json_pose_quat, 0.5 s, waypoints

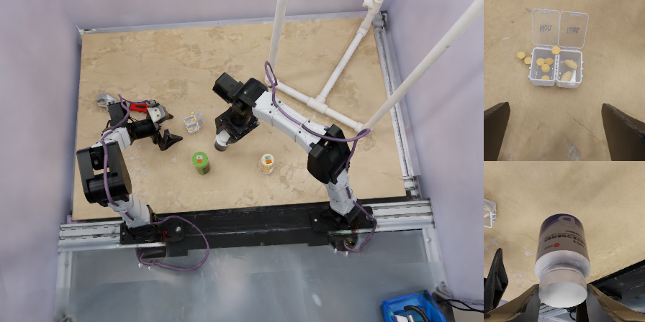R 263 50 143, -2 21 -98, -79 -60 -12, 38. L 339 221 50, 33 -86 -38, -92 -38 6, 83. Camera -123 19 1215, 27 -1 -96, -6 -100 -1
{"right": {"position": [0.263, 0.050, 0.143], "rotation": [0.092, -0.892, 0.439, 0.054], "gripper": 0.038}, "left": {"position": [0.339, 0.221, 0.050], "rotation": [0.330, 0.698, -0.451, 0.449], "gripper": 0.083}}

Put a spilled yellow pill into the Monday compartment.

{"right": {"position": [0.252, 0.041, 0.098], "rotation": [-0.007, -0.892, 0.453, 0.000], "gripper": 0.000}, "left": {"position": [0.340, 0.222, 0.057], "rotation": [0.334, 0.679, -0.464, 0.460], "gripper": 0.082}}
